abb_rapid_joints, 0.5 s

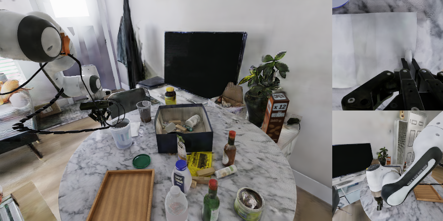R joints 25 48 14 -91 -17 136 1, 537 415 60, -3 -3 -100, -72 69 0, 9. Camera 156 -426 575, 66 58 -48, 63 -77 -7
MoveAbsJ [25.4,48.0,14.0,-91.3,-17.4,136.3,1.1], vmax, fine, tool0;
g_MoveTo 8.8;

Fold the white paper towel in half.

MoveAbsJ [21.6,47.0,14.5,-85.1,-15.3,130.4,-4.6], vmax, fine, tool0;
g_MoveTo 0.2;
